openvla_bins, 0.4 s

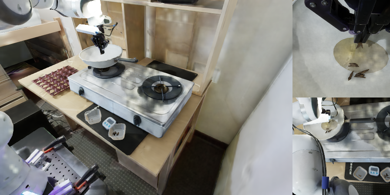R -286 -298 960, 0 74 67, 87 33 -36, 7. Camera 624, -1 -76 -65

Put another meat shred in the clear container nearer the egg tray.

128 121 122 128 128 127 18
